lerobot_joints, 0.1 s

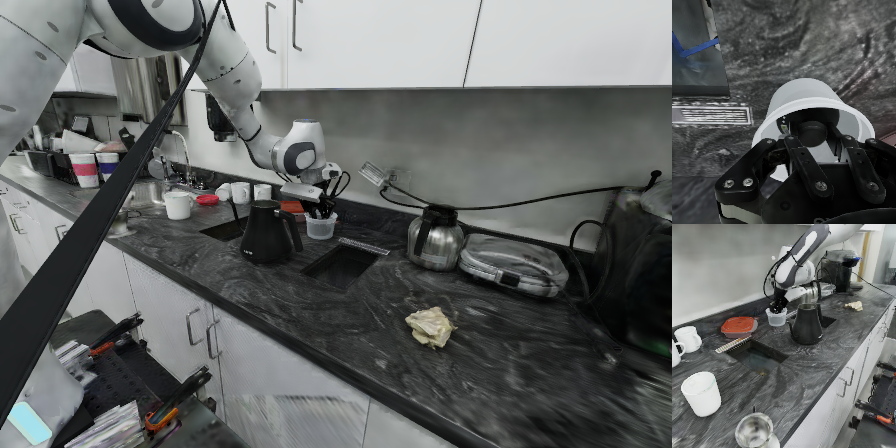R joints -1 31 -1 -104 5 153 -9, 727 -15 53, 30 3 -95, -4 100 2, 37. Camera 12 -497 362, 81 47 -34, 52 -85 7
{"j1.pos": -0.6, "j2.pos": 31.2, "j3.pos": -0.8, "j4.pos": -104.0, "j5.pos": 5.0, "j6.pos": 152.8, "j7.pos": -8.7, "grip.pos": 42}

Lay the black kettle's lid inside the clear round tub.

{"j1.pos": 0.6, "j2.pos": 31.9, "j3.pos": -2.3, "j4.pos": -102.5, "j5.pos": 3.6, "j6.pos": 150.4, "j7.pos": -6.6, "grip.pos": 29}
